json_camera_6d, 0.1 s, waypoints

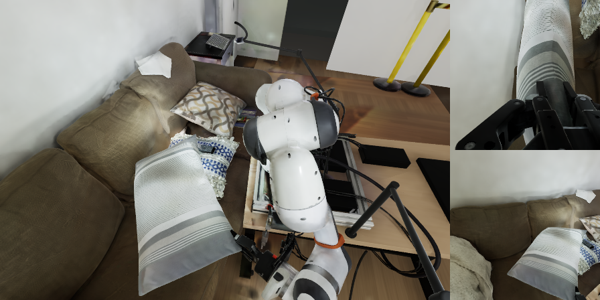R 26 287 753, -74 -46 49, 10 65 76, 23. Camera 1105, 0 -70 -71
{"arm": {"position": [0.026, 0.287, 0.753], "rotation": [0.665, -0.606, 0.435, 0.097, 0.648, 0.755], "gripper": 0.023}}

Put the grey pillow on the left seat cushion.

{"arm": {"position": [0.056, 0.344, 0.739], "rotation": [0.536, -0.650, 0.539, 0.053, 0.662, 0.747], "gripper": 0.000}}
